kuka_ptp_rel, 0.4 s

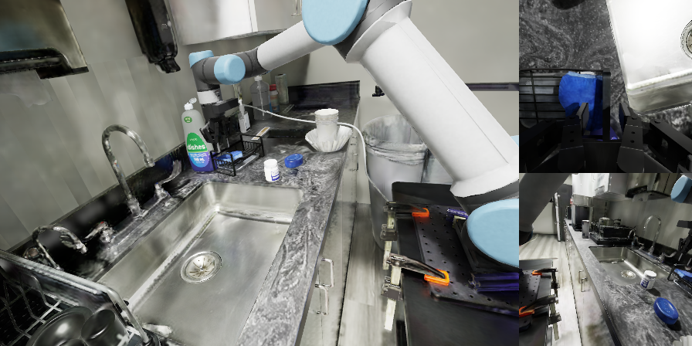R joints -205 -48 62 -104 -90 172, 749 -201 269, 0 0 -100, 29 96 0, 36. Camera 284 524 574, 37 -81 -46, -93 -35 -15

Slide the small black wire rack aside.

PTP_REL {A1 0.11, A2 0.15, A3 -0.27, A4 0.12, A5 0.00, A6 0.11}
GRIP(36.4)
